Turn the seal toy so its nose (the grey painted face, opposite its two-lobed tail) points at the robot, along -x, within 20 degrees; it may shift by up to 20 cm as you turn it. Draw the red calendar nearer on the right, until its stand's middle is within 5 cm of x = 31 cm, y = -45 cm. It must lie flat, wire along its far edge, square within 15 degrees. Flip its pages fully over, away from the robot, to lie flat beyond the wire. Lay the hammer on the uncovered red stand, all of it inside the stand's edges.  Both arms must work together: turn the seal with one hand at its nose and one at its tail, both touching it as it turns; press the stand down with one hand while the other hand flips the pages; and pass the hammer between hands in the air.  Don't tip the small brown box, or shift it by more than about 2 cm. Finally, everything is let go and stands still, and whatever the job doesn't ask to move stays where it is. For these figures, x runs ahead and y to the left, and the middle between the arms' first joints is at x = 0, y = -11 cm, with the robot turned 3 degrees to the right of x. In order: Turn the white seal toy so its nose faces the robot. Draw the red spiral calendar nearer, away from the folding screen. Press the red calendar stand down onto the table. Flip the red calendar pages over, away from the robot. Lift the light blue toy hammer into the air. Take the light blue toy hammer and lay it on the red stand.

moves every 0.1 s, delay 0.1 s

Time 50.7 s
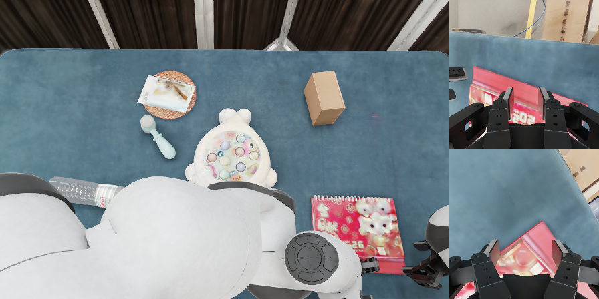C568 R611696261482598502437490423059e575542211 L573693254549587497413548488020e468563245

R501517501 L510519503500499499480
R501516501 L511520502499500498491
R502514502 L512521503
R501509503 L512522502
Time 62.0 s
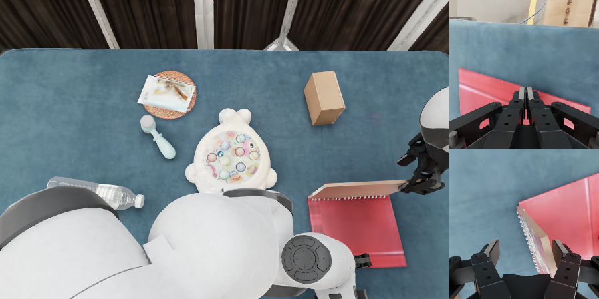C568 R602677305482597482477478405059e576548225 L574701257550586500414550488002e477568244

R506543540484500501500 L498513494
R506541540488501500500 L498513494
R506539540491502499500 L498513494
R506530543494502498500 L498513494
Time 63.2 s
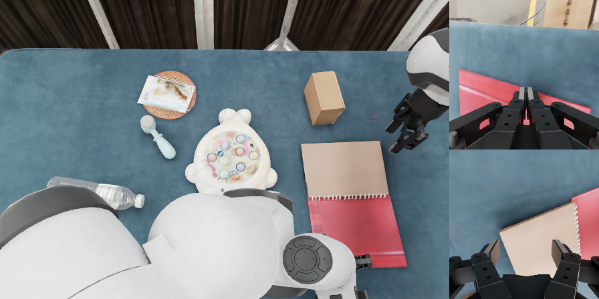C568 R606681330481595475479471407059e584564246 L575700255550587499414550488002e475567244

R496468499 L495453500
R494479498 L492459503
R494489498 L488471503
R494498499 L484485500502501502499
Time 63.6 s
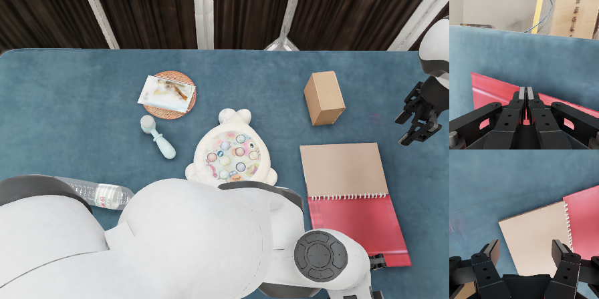C568 R607672330483596476479473406059e583561243 L578690256551586498415550486002e470565245

R493504499 L484495496502502503499
R493505499 L486497495501502503499
R494504499 L487496496501502502499
R495503500 L489495498
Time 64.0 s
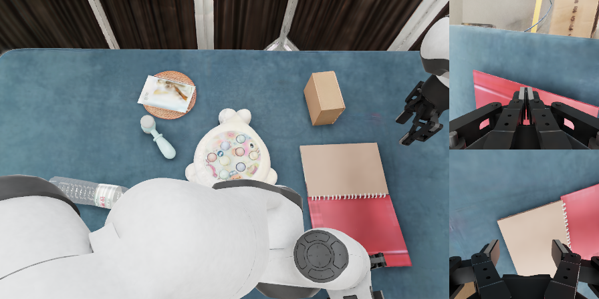C568 R606673330482595476478472406059e583560242 L576690255550587498414549486002e468563245

R496502501 L491495501
R498501502 L494496502
R499501502 L498497501
R500501502
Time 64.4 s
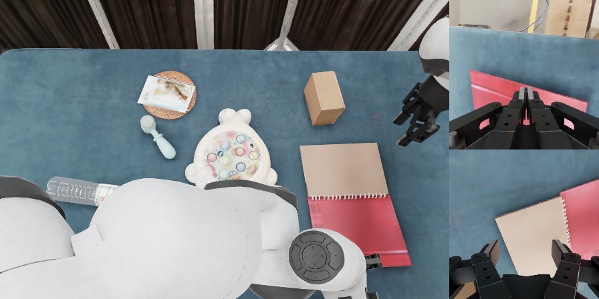C568 R605673329481595475477471407059e582560242 L573688255549587499414549488002e466561244

R501500502 L503501499
R502500502 L503502499
R502500502 L502502500
R501500501 L502502500
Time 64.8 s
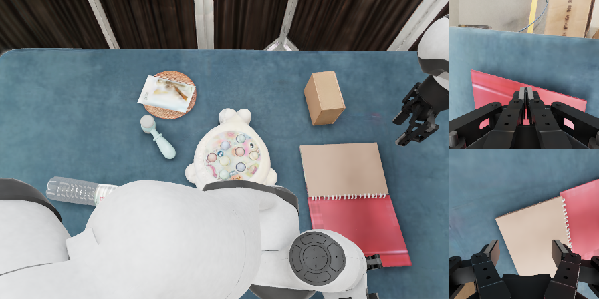C568 R605673330481595476477472407059e582560243 L573688255549587499413549488002e466561244

L502502500
L502502500
L502502500
L502502500
R496498498498500501500 L491495507499498501540
R492496496497501502500 L480488515499497503540
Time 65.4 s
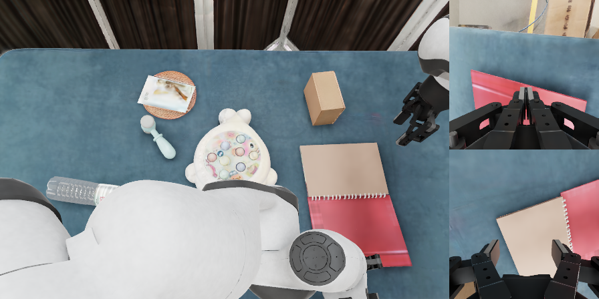C568 R605673330481595476477472407059e582560243 L573688255549587499413548488002e464560244

R488494494495502503500 L470481522499496504540
R487492492494503504500 L462476527499495504540
R486489492493503504500 L456474528499494504538
R487488493493503504500 L454473525500494505526
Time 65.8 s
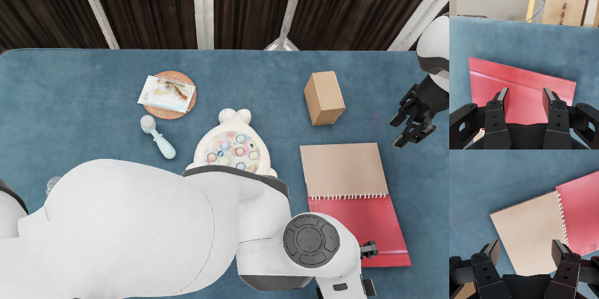C568 R601673328478594473475467409059e582560243 L566683263547588498413546483051e455559246

R487487494493503504500 L453475523500494506514
R487488494494503504500 L453478522500495507500
R487488494494503504500 L454480523501495507500
R486489494494503504500 L453484525501495507500
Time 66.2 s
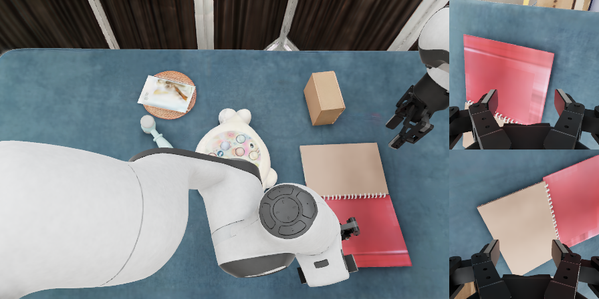C568 R598670326473591468474462411059e581560243 L555676270542591499412541478065e442555245

R486488493493503504500 L453487526501494506500
R486488493493503504500 L453490526500494506500
R486488494493503504500 L453493527500494506500
R487488494494503504500 L453496528500494506500
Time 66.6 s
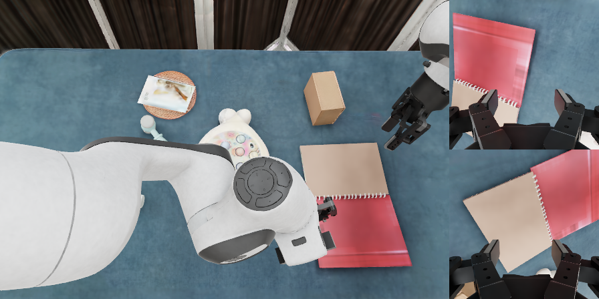C568 R594668324469588464473456415059e581560243 L543673279538592500411537473065e433552243

R487488494494503504500 L454498528501494506500
R487488494493503504500 L455499528501494507500
R487488494493503504500 L455499528501494507500
R487488494493503504500 L455498528500494507500
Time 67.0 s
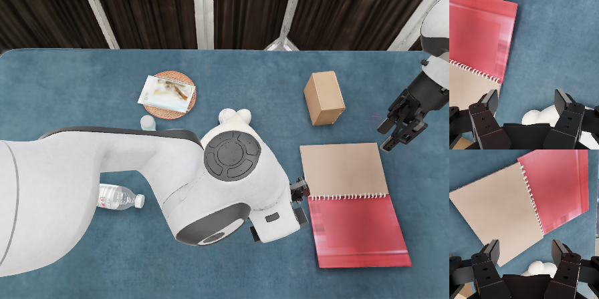C568 R590666322465585461472451417059e581560243 L532673287535594501411533469065e426552241

R487489495493503504500 L455497529501494507500
R487489494493503504500 L455497530501494507500
R487489495493503504500 L456497531501494507500
R487490495494503504500 L456496532501494507500
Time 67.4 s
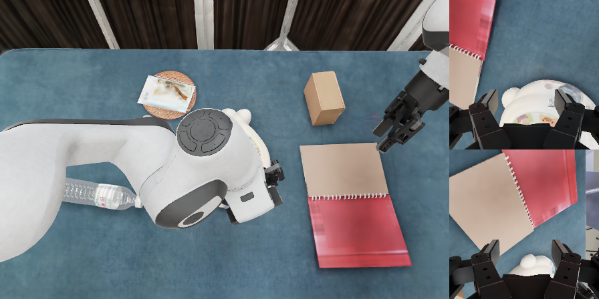C568 R586663319460581457471445422059e581560243 L518674295529596501411528463065e421551239

R487490495494503504500 L457495534501494507500
R487490495493503504500 L457494535501494507500
R487489494493503504500 L457495536501494507500
R487489494493503504500 L455495536500494507500
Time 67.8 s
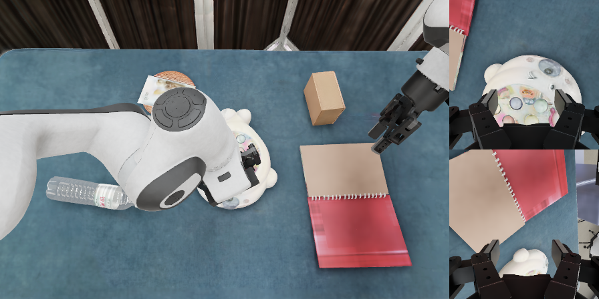C568 R582661318456577455471440425059e581560243 L506674303525597501412523458065e418551238

R487489495493503504500 L455496536500494507500
R487489495493503505500 L454496536500494507500
R487489495493503505500 L455496537500494507500
R487489495493503504500 L455496536500494507500
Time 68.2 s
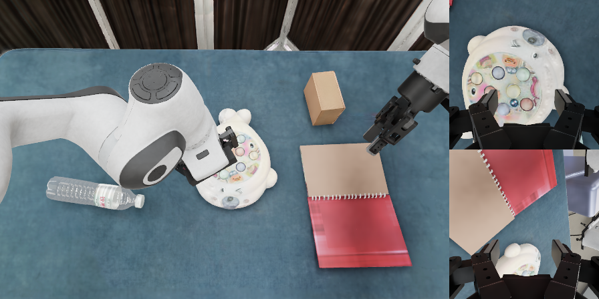C568 R578659316451573452471435430059e581560243 L494675312520598501413518454065e416551238

R488489495493503504500 L455495536500494507500
R487489495493503504500 L456495536500494507500
R487489494493503504500 L456495535500495507500
R488489494493503504500 L457495535500495507500
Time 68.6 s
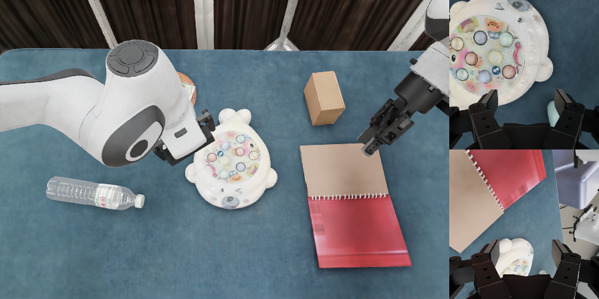C568 R574657314447569450471430434059e581560243 L481675321515599501415513449065e414552239

R488489494493503504500 L458496536500495507500
R488489493493503505500 L458497536500495507500
R487489493493503505500 L458498537500495506500
R487490493493503504500 L459499536500495506500
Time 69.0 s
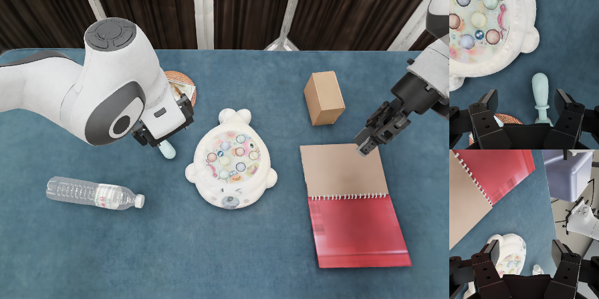C568 R570654312443564449472426439059e580560243 L469674330510600500417508444065e414553240

R488491493494502504500 L462500535500496506500
R491493493495502503500 L471501529500497505500
R492494493495502503500 L478508526500498504500
R493494492495502503500 L483513522500498504500
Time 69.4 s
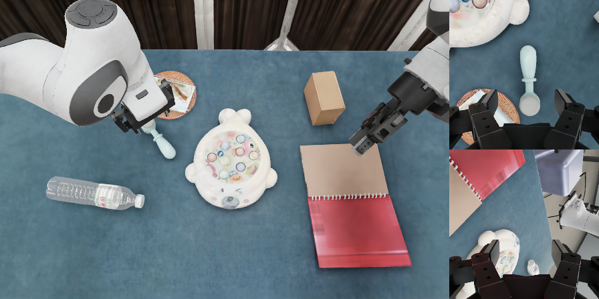C568 R568653312440561448473423442059e580560243 L460673336506600500420504441065e414554241

R493494492495501503500 L485516520500498504500
R494495493495501503500 L487516518500497503500
R495495493496501503500 L488513518500497503500
R495496494496501502500 L489511517501496503500
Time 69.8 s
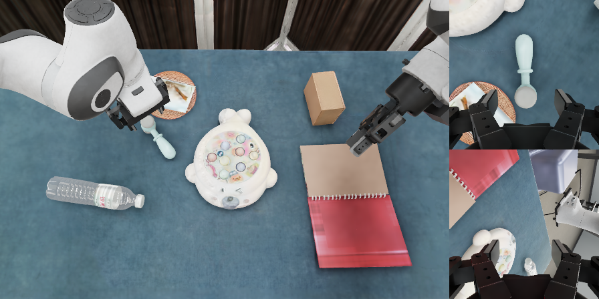C568 R566651311438558447473421445059e580560243 L457677339504600499420502440065e413556244

R495496494496501502500 L489509517501496504500
R495496494496501502500 L490509516501496504500
R496496494497501502500 L490509516501496504500
R497496495497501502500 L491508515501496504500
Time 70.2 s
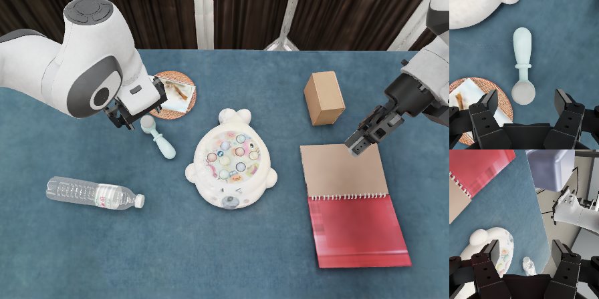C568 R565651310437557446474420446059e580560243 L455679340503600498420501439065e412558246

R497496495497500502500 L492506513501497504500
R498496495 L494505512501497503500
R499497495 L495503511501497503500
R499498497 L495503511502497503500
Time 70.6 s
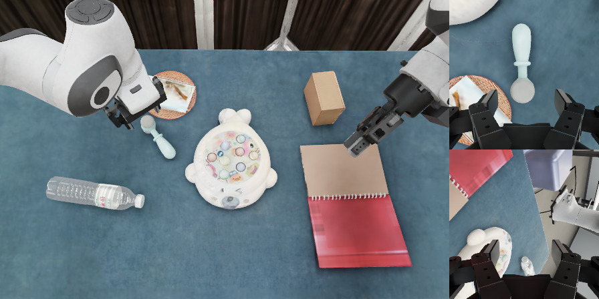C568 R564651309437555446474419447059e580560243 L454680341502600498421501439065e412559247

R500499498 L495503511502497503500
L496503510501498502500
L498503507
L499502504
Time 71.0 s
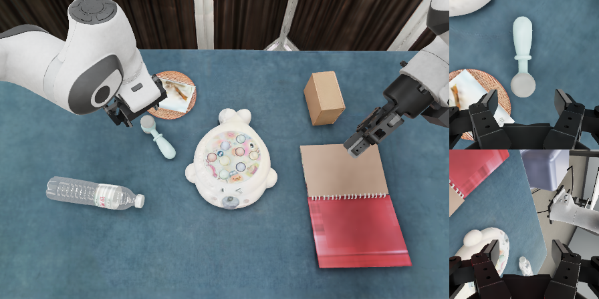C568 R564650309436554445475418448059e581560243 L453680343500600499422499437065e412560248

hold
hold
L500498499
L500498498
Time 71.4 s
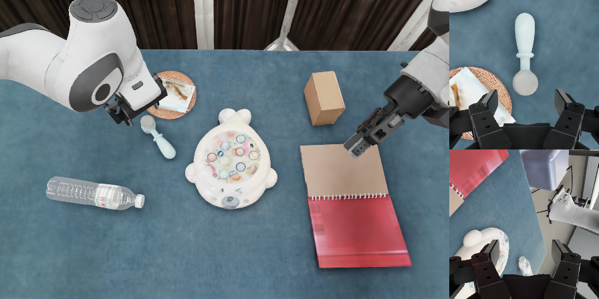C568 R564650309436554445475418448059e581560243 L453681344500600499422500437065e412561249

L500498498
L500498498
L499498498
L499498498
L499498498
L499498498
L499504499
L499511499
L500520499
L500528499
L502527499
L504529500
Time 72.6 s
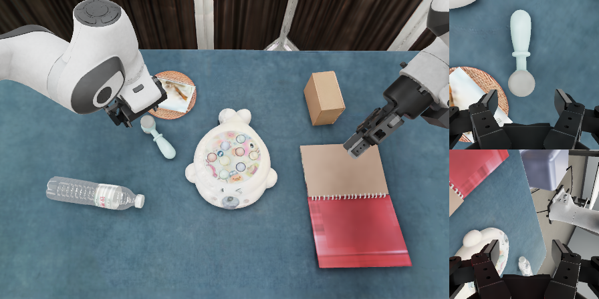C568 R564650309436554445475418448059e581561243 L452684343498600498422497438065e412562250

L505527502501499497500
L504525503502499497500
L504522503502499498500
L504520503502499498500
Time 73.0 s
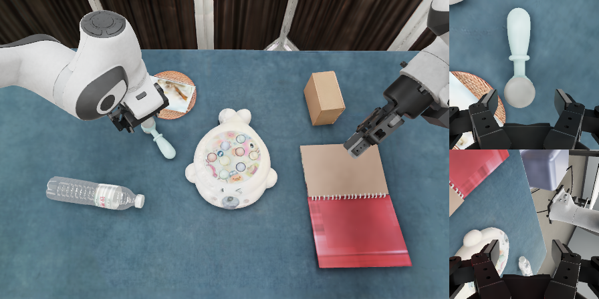C568 R564650309436554445475418448059e581561243 L452690343498600498422497437065e412564253

L505518503
L505518504502500497500
L505518504502500497500
L504517504502500497500
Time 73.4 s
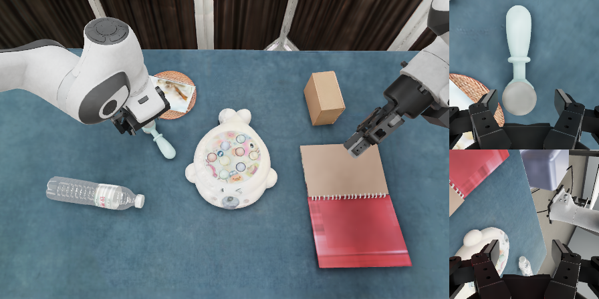C568 R564650309436554445475418448059e581561243 L452693343498600498422497437065e412566254

L504514504
L504511504
L504509504
L504508505
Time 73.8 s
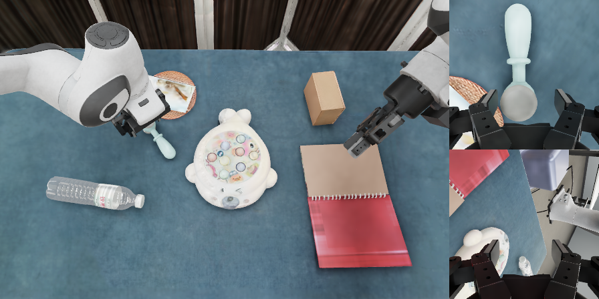C568 R564650309436554445475418448059e581561243 L452695343498600498422498438065e411567255

L503507503
L502506502
L501503501
hold
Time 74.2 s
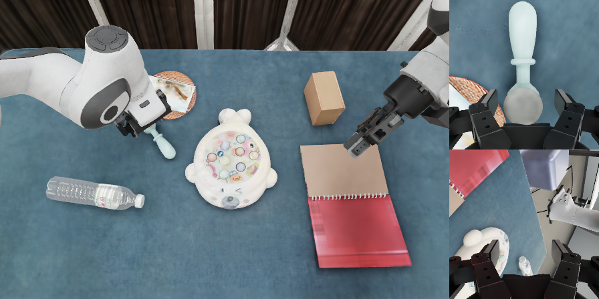C568 R564650309436554445475418448059e581561243 L453697343500600499422500437065e411568256

hold
L500498501
L500498501
L500498501
L500498501
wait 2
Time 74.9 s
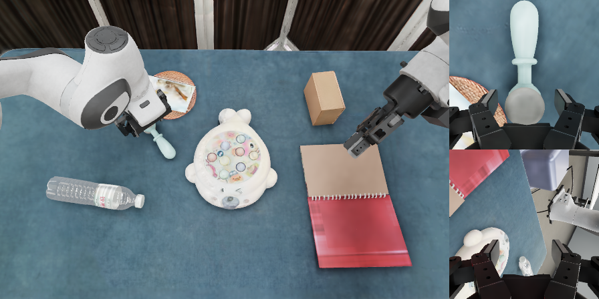C568 R564650309436554445475418448059e581561243 L453697344500600500422500437065e411568256

hold
hold
R501500500500500500506 L499499499499500501460
R500500500500500500506 L499499499499500501460
R500500500500500500506 L499499499499500501460
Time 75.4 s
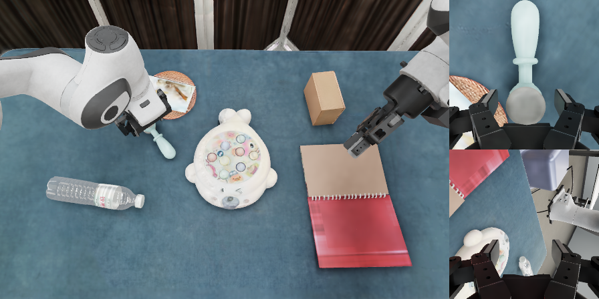C568 R564650309436554445475418448065e581561243 L453697344500600500422500437050e411568256

L499500499499500501460
L498500498499500501466
L499500498499500501466
L499500499500500500466
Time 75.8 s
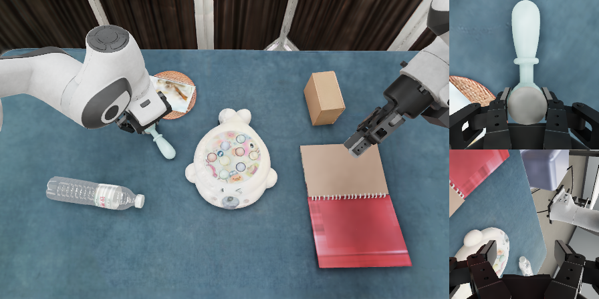C568 R564650309436554445475418448065e581561243 L453697344500600500422500437034e411568256

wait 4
L499496499
L499492499
L499478499
L499465499
R499501498 L508455495501500498490
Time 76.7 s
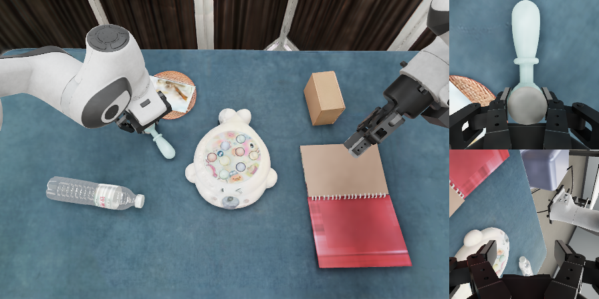C568 R564650309436554445475418448065e581561243 L453695344499600500422500437034e412567255

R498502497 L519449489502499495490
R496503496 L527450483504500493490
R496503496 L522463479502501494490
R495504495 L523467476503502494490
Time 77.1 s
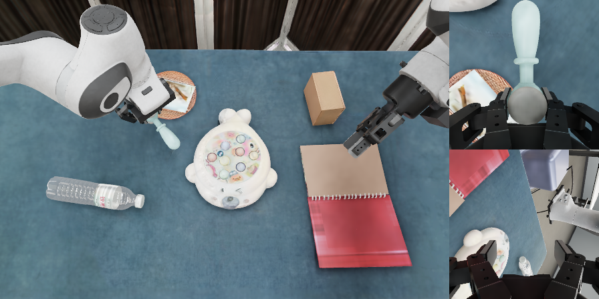C568 R564650309436554445475418448065e581561243 L459682345502600504423504436034e413561250

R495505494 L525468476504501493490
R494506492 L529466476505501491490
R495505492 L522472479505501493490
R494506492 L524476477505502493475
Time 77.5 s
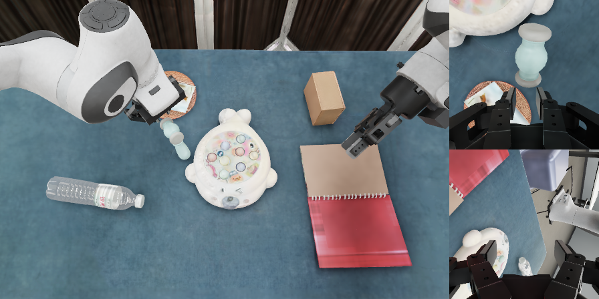C568 R563651309437554444475418449065e581561244 L468673341508599507424511436013e415555244

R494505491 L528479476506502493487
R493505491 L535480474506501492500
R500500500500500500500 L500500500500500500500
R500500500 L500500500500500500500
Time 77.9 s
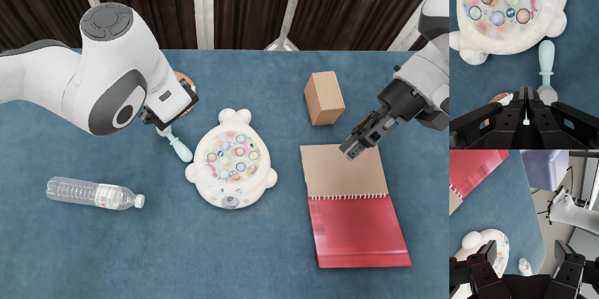C568 R562653308437553444475418449065e581561244 L476668336513598511424517437002e418551239

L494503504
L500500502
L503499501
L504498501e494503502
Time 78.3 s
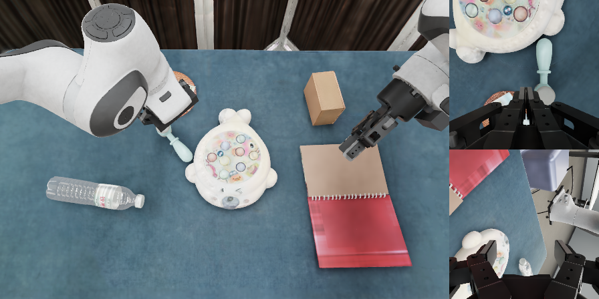C568 R562652308437554444475418449065e581561244 L474669337512599511425516436002e419551239

L503498501e494503502
L503498501
L503499501
hold
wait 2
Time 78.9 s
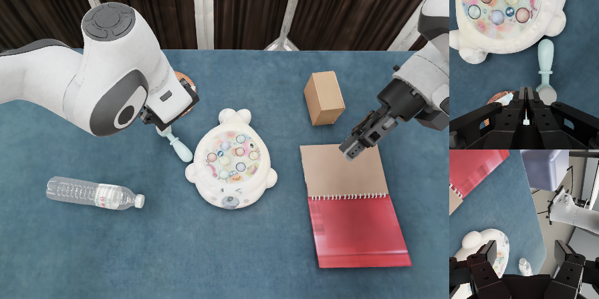C568 R562652308437554444475418449065e581561244 L474668337513599511425517436002e418551239

L501502500
hold
hold
hold
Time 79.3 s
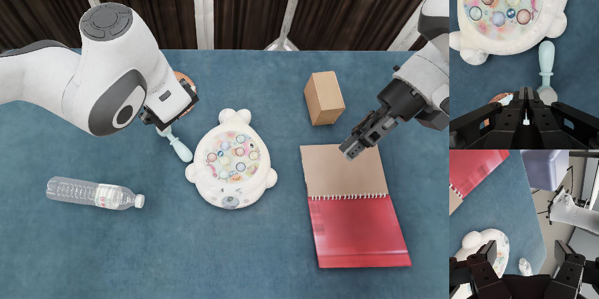C568 R562652308437554444475418449065e581561244 L475669337514599510425517436002e417552239

hold
hold
hold
L492507502498499503540
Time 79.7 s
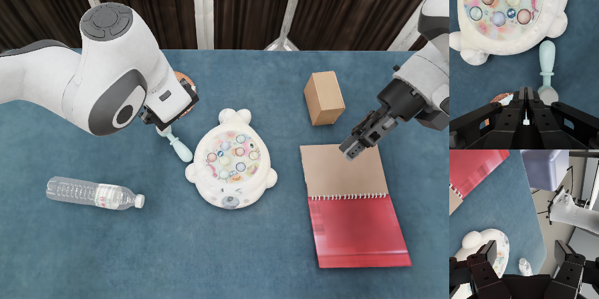C568 R562652308437554444475418449065e581561244 L475668337514598510425517437002e417552240

L485514504496499505540
L480520507494498506540
L479524510493497507540
L480527511492496507538
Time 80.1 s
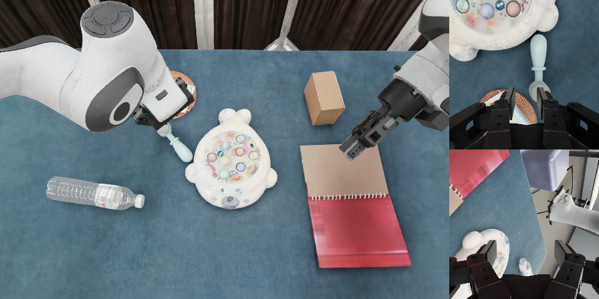C568 R562652308437554444475418449065e581561244 L469672338508599506424510436039e416554242

L482527511492496507526
L489527509494496505514
L496526508497497503500
L500528505
